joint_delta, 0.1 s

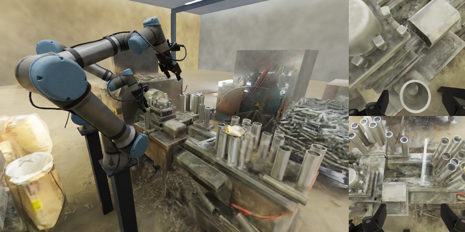R joints -73 -54 -110 -79 84 15, 370 -334 1352, 49 2 -87, 1 -100 -1, 88. L joints -112 -78 -134 -35 83 19, 343 -44 1085, 31 -29 -91, -68 -73 0, 88. Camera -240 -1058 1496, 60 71 -37, 76 -64 0

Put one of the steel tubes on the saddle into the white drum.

L499496498505501499500
